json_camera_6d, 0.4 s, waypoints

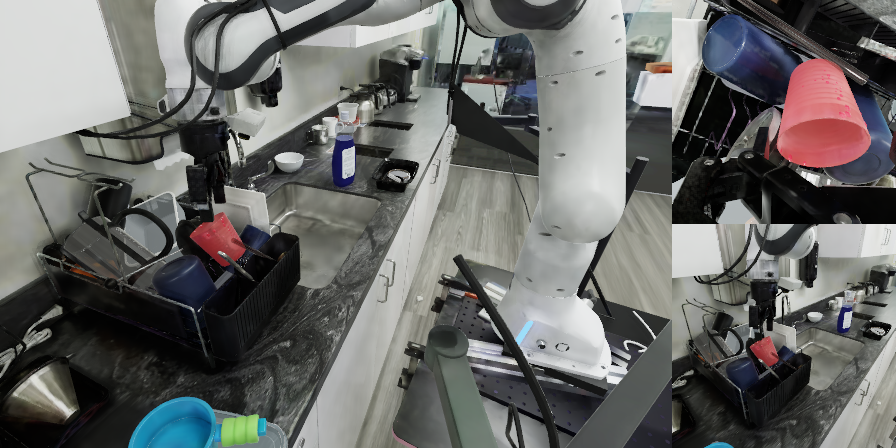R -226 -22 667, 1 91 41, 5 41 -91, 88. Camera 741, 0 -85 -53
{"arm": {"position": [-0.226, -0.022, 0.667], "rotation": [0.999, -0.027, 0.046, 0.053, 0.407, -0.912], "gripper": 0.088}}

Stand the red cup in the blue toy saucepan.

{"arm": {"position": [-0.234, 0.008, 0.680], "rotation": [0.999, -0.017, 0.032, 0.036, 0.406, -0.913], "gripper": 0.088}}
